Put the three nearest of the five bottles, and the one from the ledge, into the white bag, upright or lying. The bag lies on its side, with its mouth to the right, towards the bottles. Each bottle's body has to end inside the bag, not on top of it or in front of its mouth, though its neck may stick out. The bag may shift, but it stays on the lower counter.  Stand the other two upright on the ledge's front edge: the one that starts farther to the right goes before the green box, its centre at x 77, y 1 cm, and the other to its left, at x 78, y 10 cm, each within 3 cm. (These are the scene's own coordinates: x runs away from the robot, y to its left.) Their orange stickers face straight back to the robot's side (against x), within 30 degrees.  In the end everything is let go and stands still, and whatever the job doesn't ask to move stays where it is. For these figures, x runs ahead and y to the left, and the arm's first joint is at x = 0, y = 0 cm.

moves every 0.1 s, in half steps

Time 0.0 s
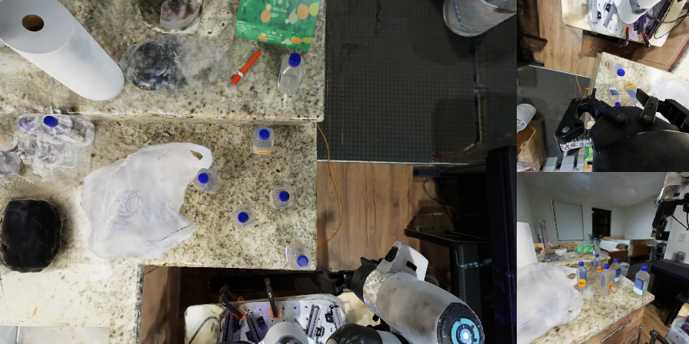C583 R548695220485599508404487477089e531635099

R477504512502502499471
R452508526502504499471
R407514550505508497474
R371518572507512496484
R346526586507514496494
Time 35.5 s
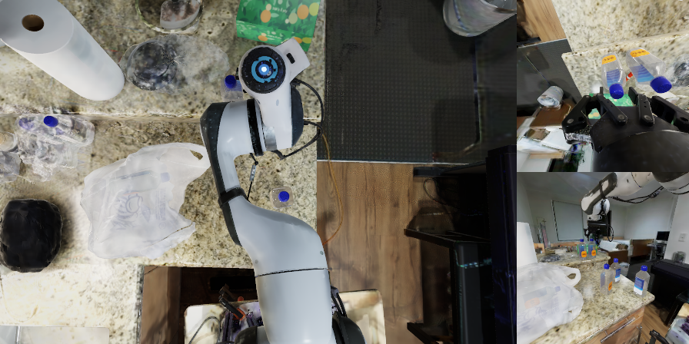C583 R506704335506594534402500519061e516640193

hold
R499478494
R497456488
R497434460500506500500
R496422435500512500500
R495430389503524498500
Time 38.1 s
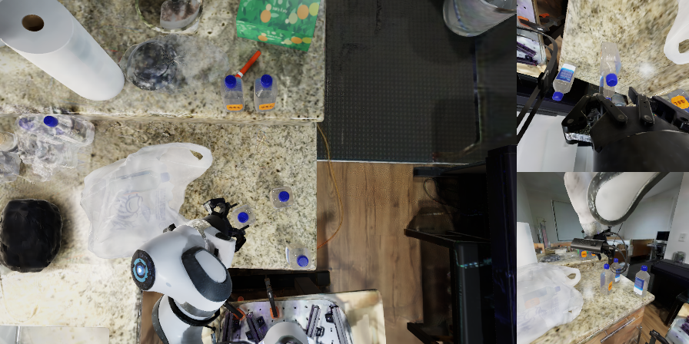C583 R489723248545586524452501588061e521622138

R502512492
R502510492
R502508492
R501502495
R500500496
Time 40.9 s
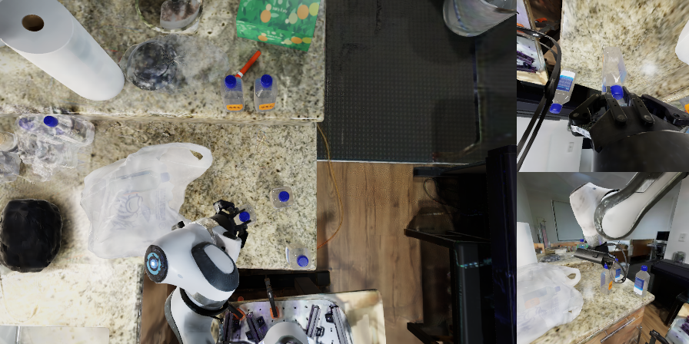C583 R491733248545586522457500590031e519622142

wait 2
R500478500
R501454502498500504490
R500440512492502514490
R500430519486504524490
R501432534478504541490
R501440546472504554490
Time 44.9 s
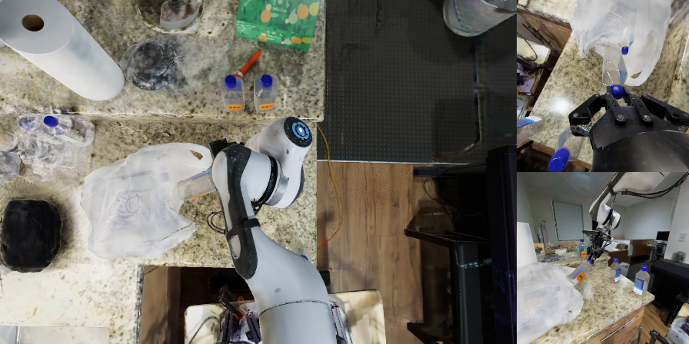C583 R476735277450585483466499594031e517630178

R457622509477484548490
R436612505480482544490
R411582495483480538490
R393556484486480531490
R389538477487482529490
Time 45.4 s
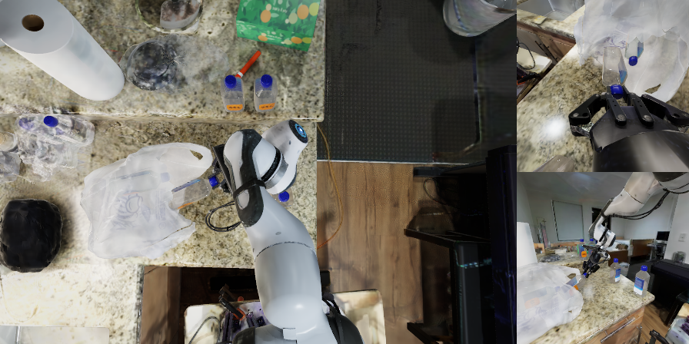C583 R463754272434568469458501591031e515641193

R390530472487484526490
R396528466488486523490
R399530460490488522490
R399530451492490518490
R400528445493492516490
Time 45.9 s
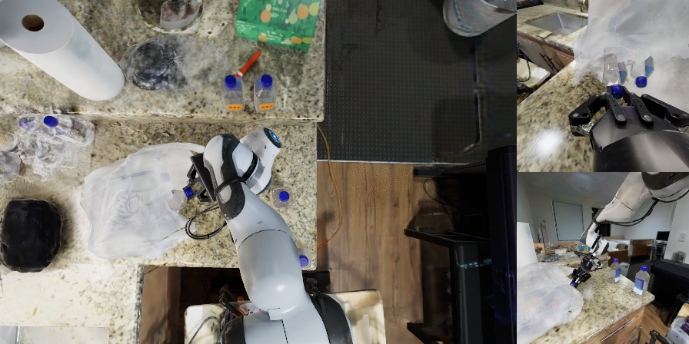C583 R443759263428557460452501588031e511645198

R404528440492494514490
R411530439495498512490
R428528452496498509490
R445524463497500506490
R468516482499500505517
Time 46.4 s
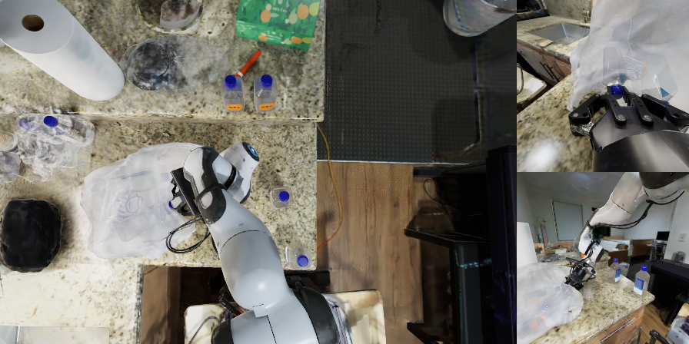C583 R429763253426550456450501586031e507647198

R485512495501500502517
R495508503501500502517
R497508506501502502510
R497508506
R499508505
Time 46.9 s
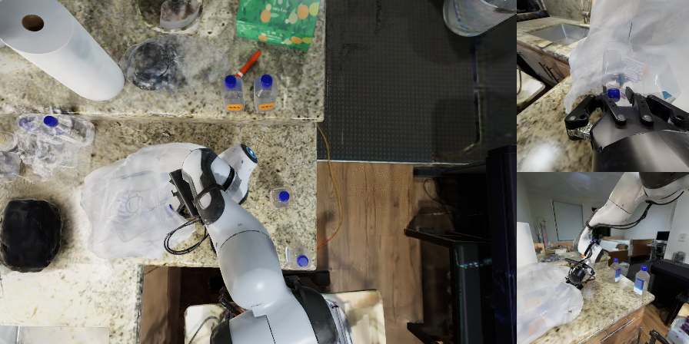C583 R428763252425550456450501587048e506647199

R498508504
R497506502
R498504501
R499500503
hold
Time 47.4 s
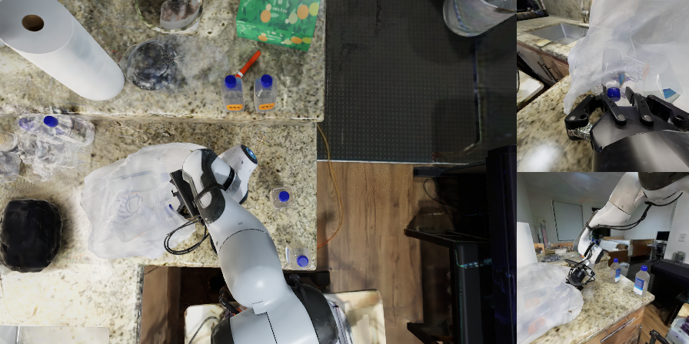C583 R427764252425550457450501587048e507648199

R499498503
hold
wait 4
R520488514
R541478527
R583458546501498497500
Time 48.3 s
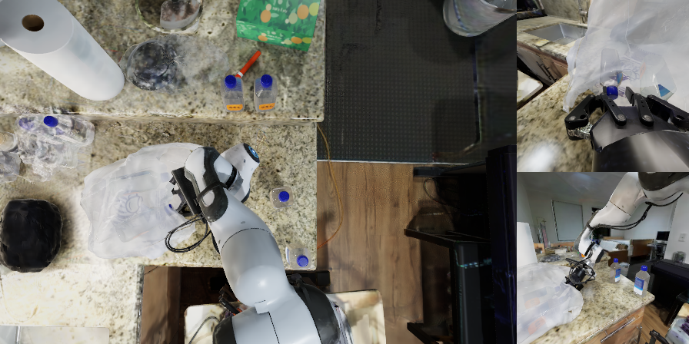C583 R429763255424550458451499587048e508647199

R619440560
R643414550507500480512
R652394538514506464512
R645378514521512446509
R635366492527514435500
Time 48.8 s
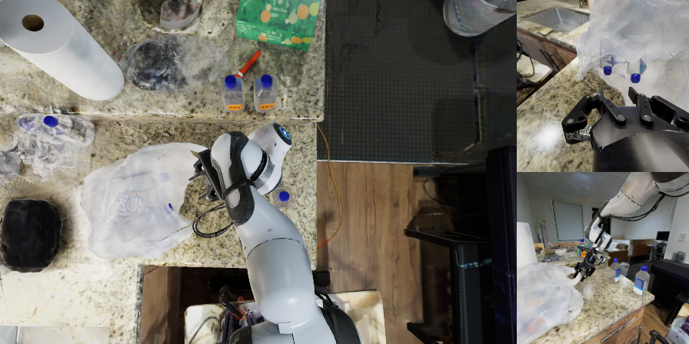C583 R455750268432565466454499589060e515640192

R630372477530518429500
R629382466531520426500
R629400463528524425500
R629416463526526426500
R629432466524526427500
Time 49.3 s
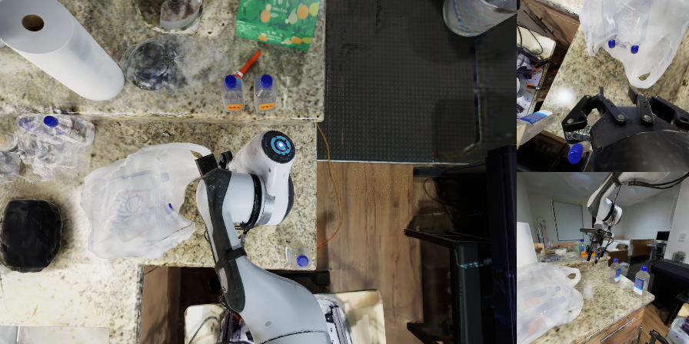C583 R479729269468594487464500593060e519626166

R627444467524526427500
R623456469522526427500
R619464469522526427500
R614474470520528428500
R613482468517528427500
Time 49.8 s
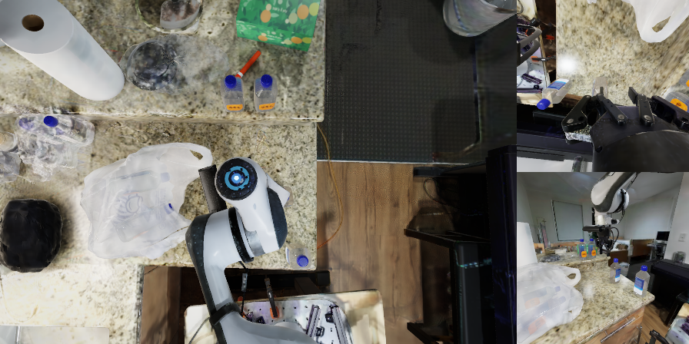C583 R501721267515599503478500598060e521623153

R610494465513528432500
R605500466510526434500
R583516472505520450500
R563528477505516465500
R542524484501510478500
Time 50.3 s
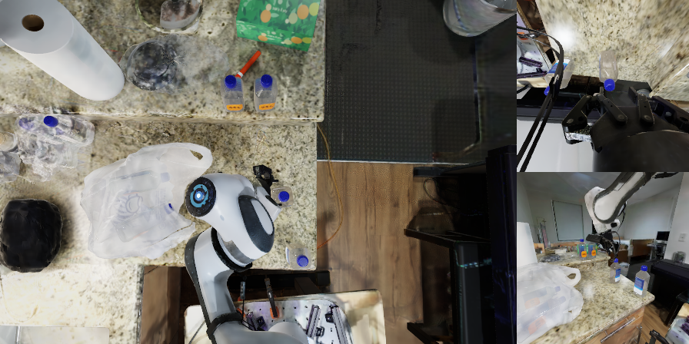C583 R514723263545589505489500599060e520623152

R531516489501508486500
R523504491499506491500
R518498492500504493500
R517496493500504493500
R517496493500504493500
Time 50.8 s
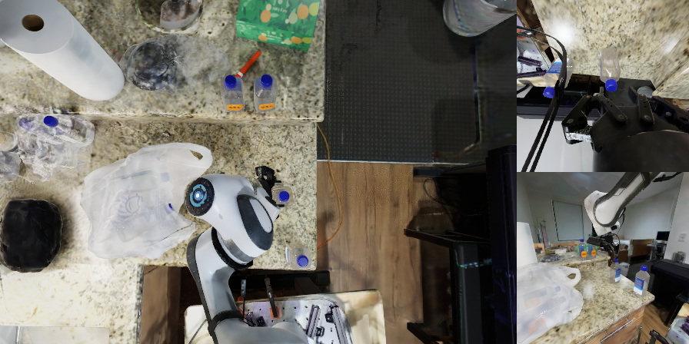C583 R516725263548588504491500600060e520623153

R514496492
R510498494
R506498494
R502500496
hold
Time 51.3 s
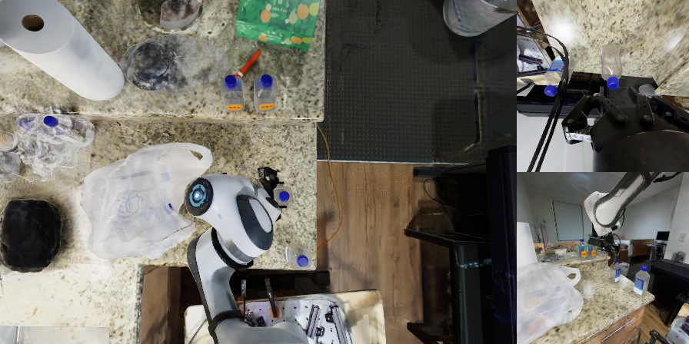C583 R517725262550586503493500600060e520623153

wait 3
R504512500500498500500
R509526499
R513540499501496502500
R513550502502494503500
R510548506502494503500
R508544509502494503500
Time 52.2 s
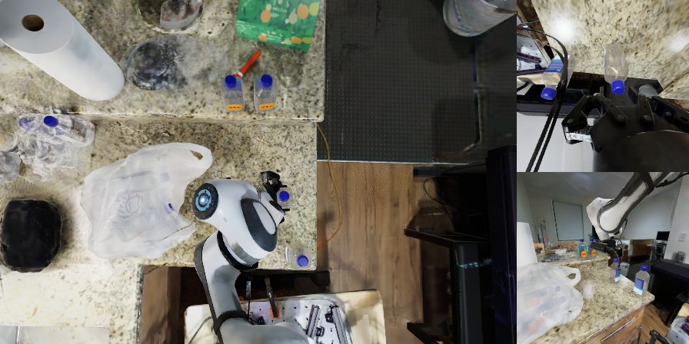C583 R520730260551586503491502600060e520623153

R503530512502496503500
R499520514
R497514515503498505460
R496512516503498505460
R497510515503498505460
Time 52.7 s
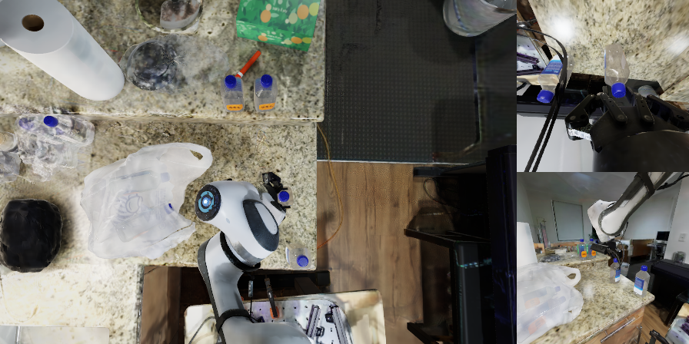C583 R520732261550586505490501599042e520623154

R497510511502498503460
R498508508501498502463
R498506504500500500469
R497506502500500500469
R497506502500500500469
R498506501
R497506499
R497504499
R497504499
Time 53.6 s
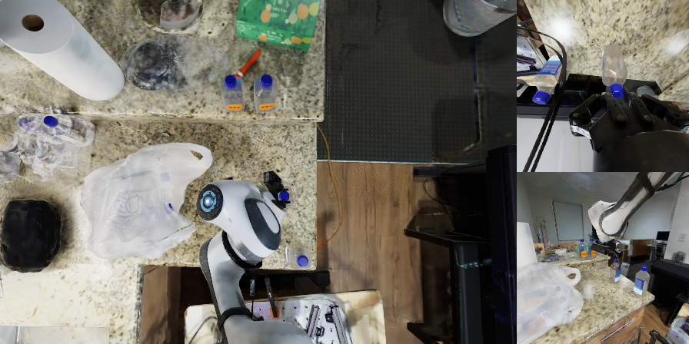C583 R520733262550587506489500599031e520623154

R496480500499500503490
R493454500499500505490
R475424505496496521490
R457398509494494536490
R435380515490490554490
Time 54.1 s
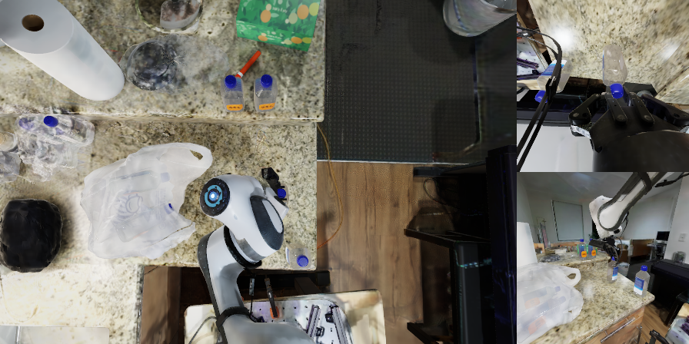C583 R516728264540592505489499599031e521623153

R420376517489486564490
R406402521486484571490
R393430524484482575490
R382476532482480576490
R373514545482480576490
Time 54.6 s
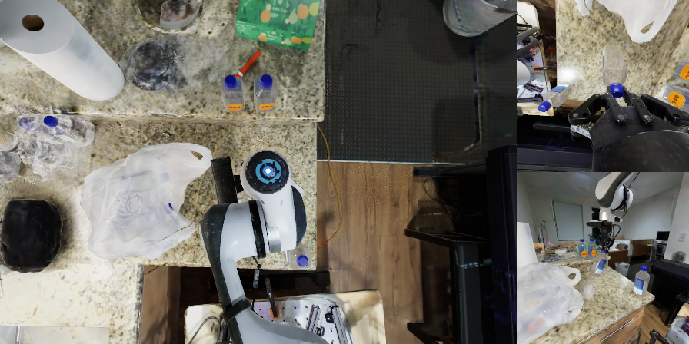C583 R499718270494600500483499599031e522623154

R382544549483480566490
R392560552484482556490
R413550549490484543490
R428536543494486534490
R448504531498490524490
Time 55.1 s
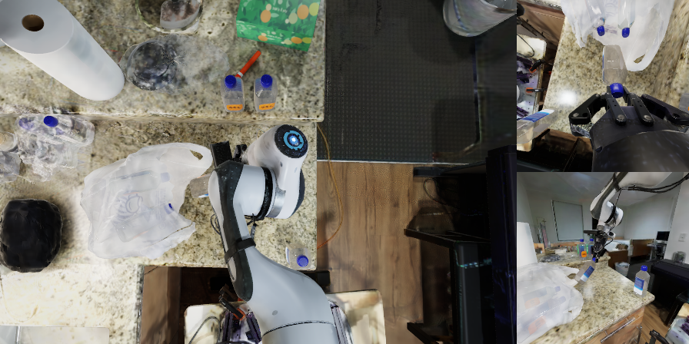C583 R484733276466593489477503597031e519627170

R464480521502492515490
R475462513504492511490
R479456508503492510490
R480458505503494510490
R479460501503494510490
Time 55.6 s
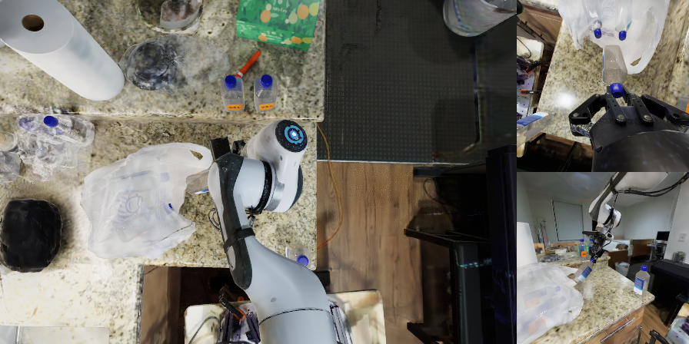C583 R482733279463592490476501597031e518628173

R484466496501494509490
R488474491499494505490
R494484490
R498492492
R501498495
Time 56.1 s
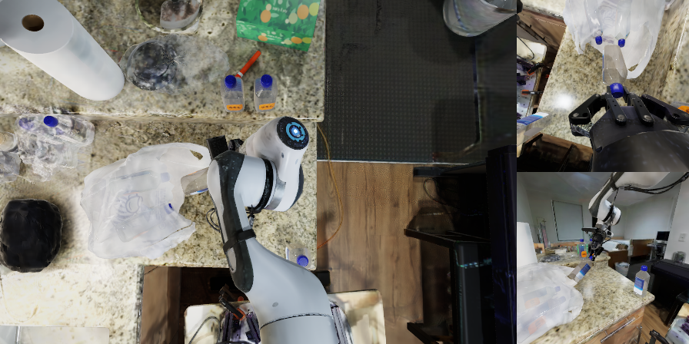C583 R480729279461591489474500596031e518628173

R502502496
R502504499
R502504499
R502504499
R502504499
R502504499
R502504499
hold
